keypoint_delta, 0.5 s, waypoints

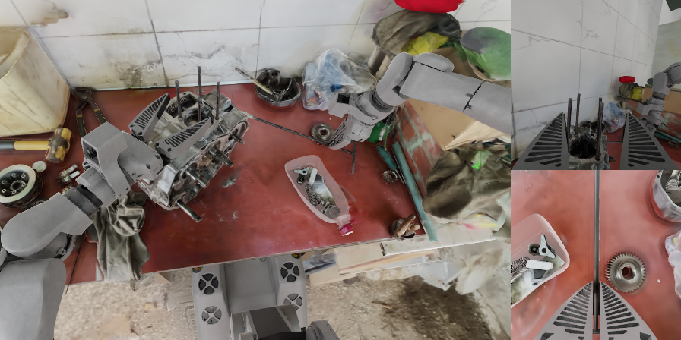R 301 776 504, -19 98 8, 22 -4 97, 7. L -106 506 394, 57 6 82, 82 -8 -57, 101. Camera 830, 7 88 46, 100 -8 0

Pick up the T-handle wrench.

R516448465443474561444469545 L563500458454479543498512486
